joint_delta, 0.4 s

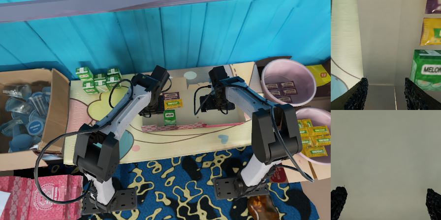R joints 9 107 67 -44 1 10, 340 -213 14, 8 -1 -100, -3 -100 1, 93. L joints -32 113 92 -67 -2 -33, 326 63 81, 4 3 -100, 0 -100 -3, 46. Camera 33 24 872, 35 -2 -94, -10 -99 -2

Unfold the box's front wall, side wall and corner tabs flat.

R500506495511500499501 L496483494493508498501
